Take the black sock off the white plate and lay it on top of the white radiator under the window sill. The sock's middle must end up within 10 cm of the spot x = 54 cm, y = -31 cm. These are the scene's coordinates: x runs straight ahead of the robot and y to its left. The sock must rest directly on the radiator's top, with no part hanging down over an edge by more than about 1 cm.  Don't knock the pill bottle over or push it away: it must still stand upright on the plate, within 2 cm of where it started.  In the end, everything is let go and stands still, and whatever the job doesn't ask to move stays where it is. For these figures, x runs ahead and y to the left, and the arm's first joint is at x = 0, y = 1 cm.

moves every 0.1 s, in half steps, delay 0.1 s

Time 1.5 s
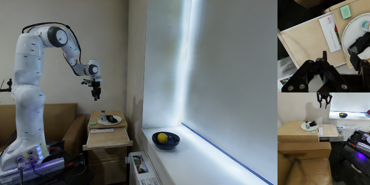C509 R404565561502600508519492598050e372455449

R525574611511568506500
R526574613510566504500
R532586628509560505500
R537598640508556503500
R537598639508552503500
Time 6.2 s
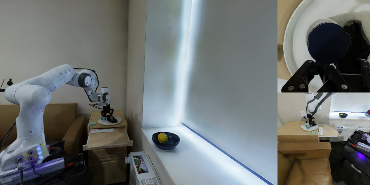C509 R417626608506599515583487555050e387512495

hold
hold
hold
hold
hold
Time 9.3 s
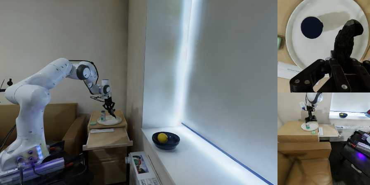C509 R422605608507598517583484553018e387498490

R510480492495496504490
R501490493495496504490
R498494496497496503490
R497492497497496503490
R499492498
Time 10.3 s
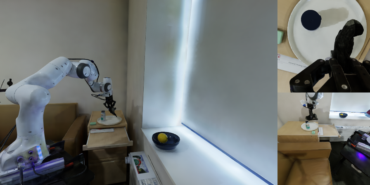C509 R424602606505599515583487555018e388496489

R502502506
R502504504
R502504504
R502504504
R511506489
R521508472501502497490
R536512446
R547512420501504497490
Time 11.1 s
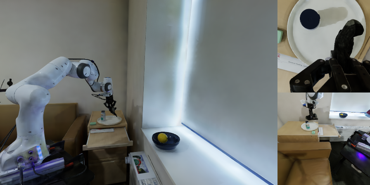C509 R425602605505599515583487554017e389495488

R564510384503506497490
R576506355504508494490
R583504331504510494490
R581502316504510494490
R579500311504510494490
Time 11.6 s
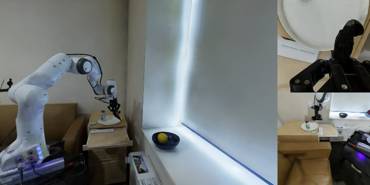C509 R440606587507599515585486551017e394488481

R576500310504510494490
R572498311504510494490
R571498314504510494490
R573500317505510491490
R572500320505510491490
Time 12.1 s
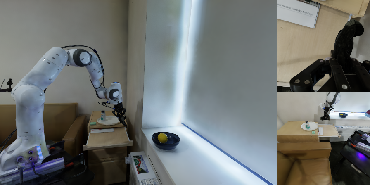C509 R458609556510598515588484545017e399478468

R573504324505510491490
R575506327506512493490
R579512332506510493490
R583516335506508493490
R586526342505506491490
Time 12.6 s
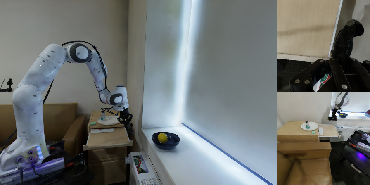C509 R476613526514598516591481538017e405474457

R585534351504506494490
R588550363504506494490
R593564374506506493490
R594588389506504493490
R596606403506504493490
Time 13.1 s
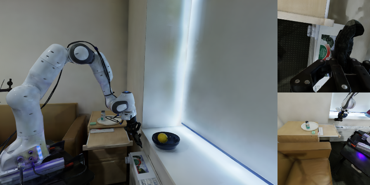C509 R493621496516598515592480534017e415477447

R582620437507502495490
R569628467507502495490
R552616494504500494490
R540602507504500494490
R524578511504500494490
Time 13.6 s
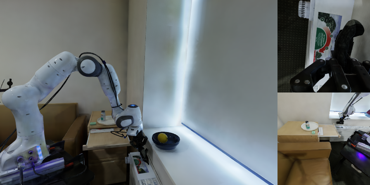C509 R504641483516597516592480532017e428492442

R514558507503500492490
R498540501503500492490
R484530498501500493490
R476526495
R469526493
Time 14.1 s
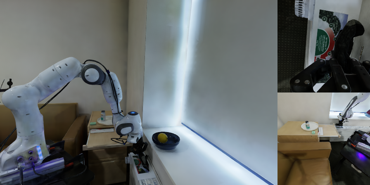C509 R504652484517597517592479532017e432501443

R469530493
R469534493
R478524494
R487514495
R492504497
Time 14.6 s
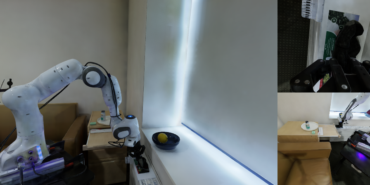C509 R500657483516597517592479532017e433504444

R497496497
R497496497
R497496497
R494496496
R493498494
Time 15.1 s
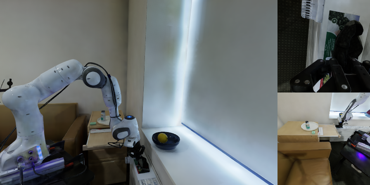C509 R500658483518597518592477532017e433505444

R495498493
R498496494
R500494496
R501494497
R499494498
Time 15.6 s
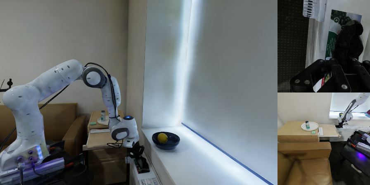C509 R499658483519597517592476532017e433505445

R500494500
R498496501
hold
hold
hold
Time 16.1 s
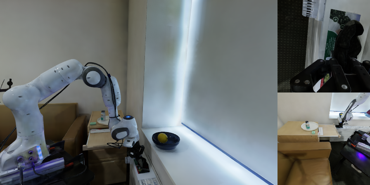C509 R500657482520597517592476532017e433504445

hold
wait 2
R493496499501500502525
R486490497501500502525
R482480494501500502525
R482468493501500502517
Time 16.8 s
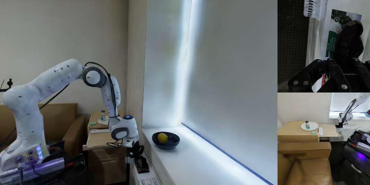C509 R499657482519597517592476532029e433503445

R482452493501500502509
R483440490
R477416486
R473400481
R466378475
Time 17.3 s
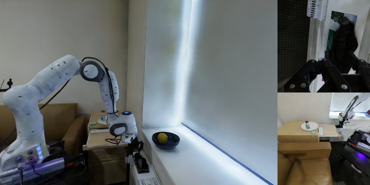C509 R497648481520597516592476532042e429495444

R461364473
R467394477
R474432485
R481468491
R488494497
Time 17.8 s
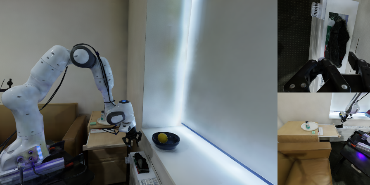C509 R493630478519597516592476531042e421479439

R496504500
R501504502
R505502502
R507502501
R505502502
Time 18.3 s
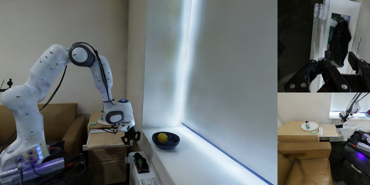C509 R491629477518597517592477532042e420478438

R506502504
R504504505
R504504505
R505504502
R505504502
R505504502
R505504502
hold
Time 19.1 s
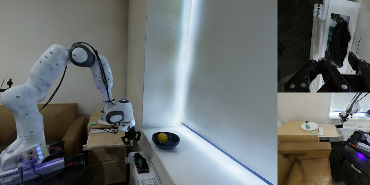C509 R491629477518597517592477532042e420478438

hold
hold
hold
hold
hold
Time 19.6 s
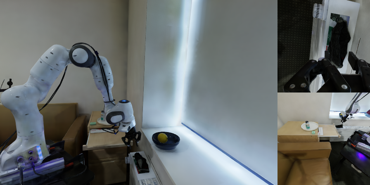C509 R492630477518597517592477532042e421479438

hold
hold
hold
hold
hold
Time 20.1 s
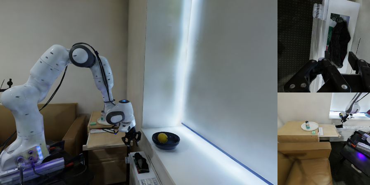C509 R492630477518597517592477532042e421479438

hold
hold
hold
hold
hold
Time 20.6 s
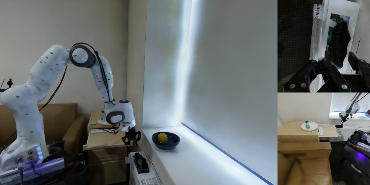C509 R492630478518597517592477532042e421479438

done
